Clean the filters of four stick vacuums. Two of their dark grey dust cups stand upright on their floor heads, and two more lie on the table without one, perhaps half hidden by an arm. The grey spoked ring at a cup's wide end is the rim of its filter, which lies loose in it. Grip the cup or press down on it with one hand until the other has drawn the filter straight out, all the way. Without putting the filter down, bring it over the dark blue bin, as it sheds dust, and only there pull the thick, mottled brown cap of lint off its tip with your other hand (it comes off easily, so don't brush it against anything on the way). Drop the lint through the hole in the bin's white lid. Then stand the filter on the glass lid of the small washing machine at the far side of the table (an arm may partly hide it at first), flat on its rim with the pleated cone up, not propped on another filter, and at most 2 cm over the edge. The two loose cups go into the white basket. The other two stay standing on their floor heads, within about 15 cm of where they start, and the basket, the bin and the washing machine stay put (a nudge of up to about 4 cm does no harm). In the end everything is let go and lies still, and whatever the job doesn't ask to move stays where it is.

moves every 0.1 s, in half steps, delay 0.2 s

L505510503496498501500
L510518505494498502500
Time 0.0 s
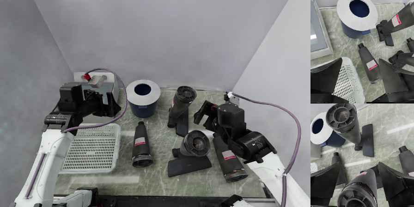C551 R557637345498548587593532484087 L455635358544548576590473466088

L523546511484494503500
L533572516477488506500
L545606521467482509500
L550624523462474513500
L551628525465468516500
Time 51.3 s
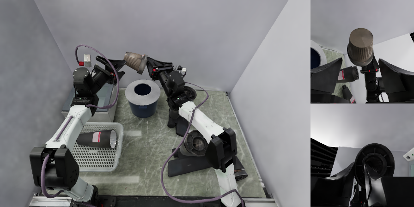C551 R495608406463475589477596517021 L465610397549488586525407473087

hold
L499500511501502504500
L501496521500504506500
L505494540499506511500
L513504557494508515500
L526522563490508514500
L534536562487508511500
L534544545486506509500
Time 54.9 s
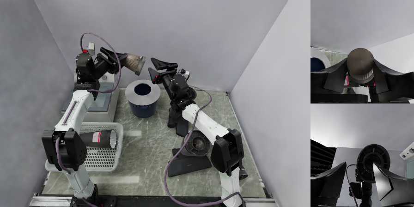C551 R501612403463478590479597514063 L463608412552493585533409473056

R565512404509496440500 L371578544486460551490
R551530402507494426500 L370592546481456557490
R546558406501494415500 L360590543480454560490
R545588413495494411500 L357582538481454563490
R544608418491496406500 L354578530481454563490
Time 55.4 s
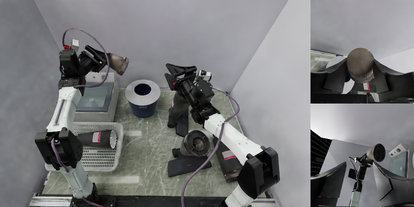C551 R517605385458479589502597524063 L442613417535506594559421483056

R544620418491494406500 L353576527480456566490
R545622415491492406500 L352578525478456565490
R548622412494490407500 L351578521474458566490
R552620411494490407500 L350578517474458566490
R554620410495488409500 L350580511472460567490
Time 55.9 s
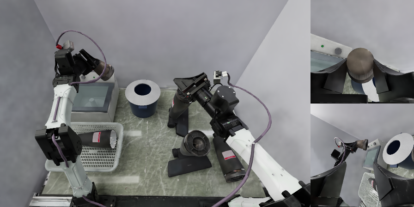C551 R527608366451494587545584531063 L420626422508522597584446505056

R557622411495488409500 L350578506470460567490
R560626410495486409500 L358578504471464563490
R563628411493486411500 L365576501471466558490
R564628409493484411500 L394574498477472546490
R566624408494482413500 L416568497484478535490
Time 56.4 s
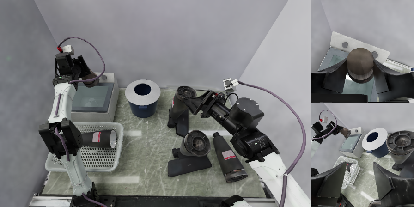C551 R538613346448509585575551541063 L399641426481534592594481527056

R565622411495482415500 L441558495493484522490
R563622413493480418500 L456554496496488514490
R556616428490482427500 L463538498501490510490
R548610442486484435500 L466528494503490508490
R534600463483488449500 L469530489497492505490
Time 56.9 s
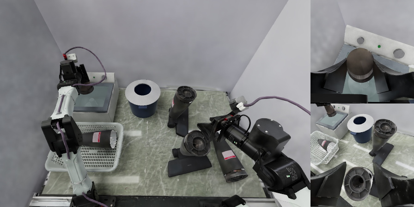C551 R550620327448523582586511551063 L391654426469538587594498534056

R522592478480490460500 L473532484494492502490
R512580492480494473500 L475532481490492501490
R505574503479498482500 L474532479489492499490
R502566506480500486500 L475532477487490498490
R501560508480500490500 L475532477487490498490
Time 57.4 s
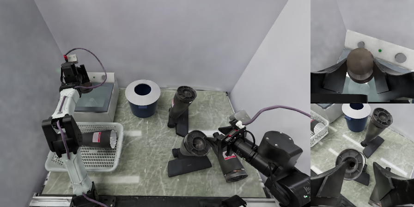C551 R556624318450531581583490555063 L390654428468532589594499534056

R501558508480500490500 L475532477487490498490
R501558510480500492500 L476532479487492498490
R501552508482500491500 L478532478487492498532
R500538506487500494500 L481530481487492498532
R499516503495500497500 L487528486489494499529
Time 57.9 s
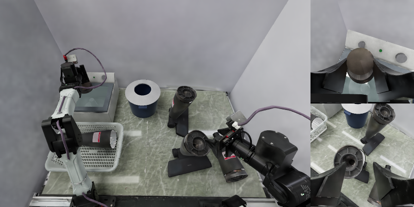C551 R556630319451538578582490556063 L389655427467532589594499535058

L501494504
R499494498 L513470519511504502500
R500494500 L515468520513506502500
R500496500 L513470521513506502500
L513470519511506502500
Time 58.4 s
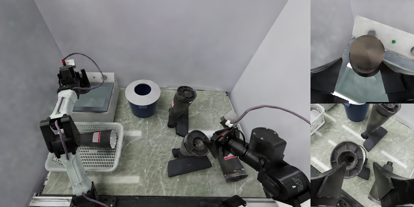C551 R556633320452542577582491557063 L385662423463542583592502540087

R498496501 L510474516511504502500
R498494501 L506478513507504502500
R501494502 L508484510504504501500
R501494502 L506488506
R499494503 L505500503
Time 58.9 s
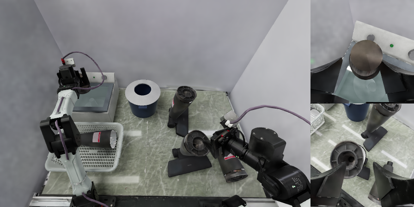C551 R556634320452542577582491557063 L385659424463538585592501540087

R498496501 L504510501
R499496503 L502514499
R499496503 L501512497
L501512497
L499512498
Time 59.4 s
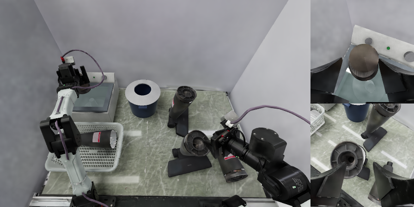C551 R556633320452542577582491557063 L385657425464536586592501538087

L499512498
L499512498
L499512498
L499510498
L499508498
L499506498
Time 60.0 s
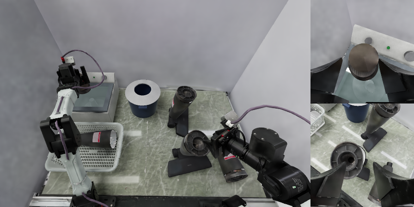C551 R556633320451541577582491557063 L385657425464536586592501538087

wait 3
L504490492
L506480485
L514454466
L522426446
L543410435504506501500
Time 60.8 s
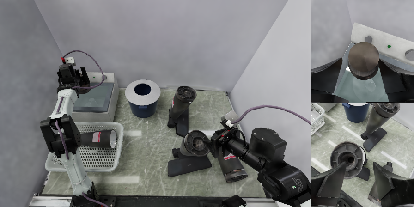C551 R556633320452541577582490556063 L386659425464538585592501538087

L562394428509512501500
L594404434513528500500
L617434441512540498500
L634470448509550495500
L641486454511556494500
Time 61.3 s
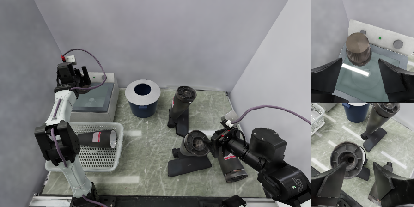C551 R556633320452541577582491556063 L395650415471539587595501531087

L642486458517558494500
L640478459521560495500
L640468457526560495500
L638462460530560494500
L639468455530560494500
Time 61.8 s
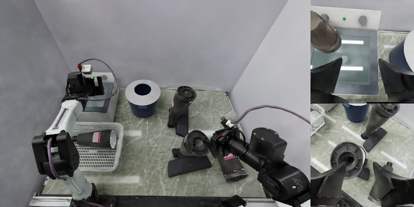C551 R556633320452541577582491556063 L421656406503542591600495499087

L638474453530560494500
L637478449530560494500
L634480446530560494500
L633480442529560492500
L629480439531558492500
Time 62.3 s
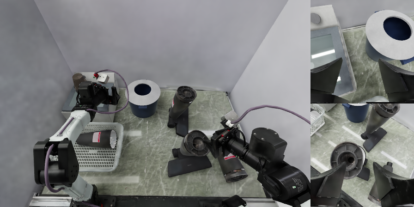C551 R556633320452541577582491556063 L446661397536535586593491464087

L628482436531558492500
L626484430531558492500
L625484426531560492500
L622486425531560492500
L619492422530558490500
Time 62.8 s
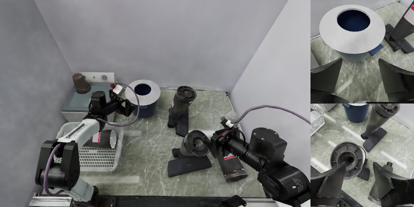C551 R556633320452541577582491556063 L470667386566526571575490434087

L617502420528558490500
L613518417524558490500
L609530417522556490500
L606536414520556491500
L603534410520556491500
